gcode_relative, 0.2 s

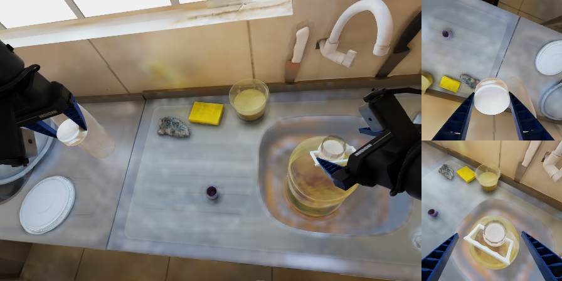R 389 -128 228, 56 45 -69, 61 -79 -2, 101. L 371 395 340, 0 0 -100, -35 94 0, 52. Camera 150 1 706, 46 24 -86, 11 -97 -21

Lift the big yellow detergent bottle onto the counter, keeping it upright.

T1 G91 G1 X3.5 Y0.1 Z0.4 A-0.5 B-0.1 C-1.9 S101.0
T2 G91 G1 X0.0 Y0.0 Z0.0 A0.0 B0.0 C0.0 S10.6
